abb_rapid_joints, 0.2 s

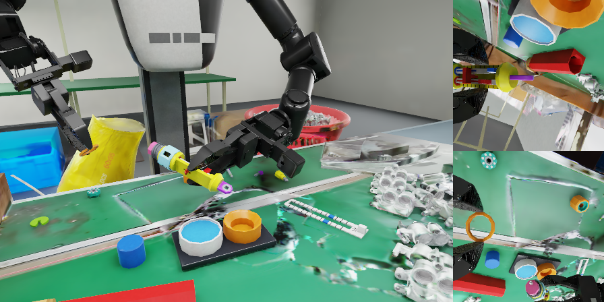R joints 78 -34 -33 -142 40 -18 36, 164 -261 160, 42 40 -81, 83 20 53, 44. L joints -21 37 -60 -85 139 27 -8, 365 -78 141, 33 -93 -16, 40 -1 91, 33. Camera 835 -222 366, -85 39 -34, 42 91 -2
T_ROB_R: MoveAbsJ [78.0,-34.2,-32.7,-141.8,40.1,-17.7,36.3], vmax, fine, tool0;
T_ROB_R: g_MoveTo 43.9;
T_ROB_L: MoveAbsJ [-20.6,36.5,-59.7,-85.4,138.9,27.4,-7.5], vmax, fine, tool0;
T_ROB_L: g_MoveTo 32.8;

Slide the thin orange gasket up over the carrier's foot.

T_ROB_R: MoveAbsJ [77.5,-32.1,-31.5,-141.0,39.5,-21.0,30.2], vmax, fine, tool0;
T_ROB_R: g_MoveTo 28.8;
T_ROB_L: g_MoveTo 16.6;
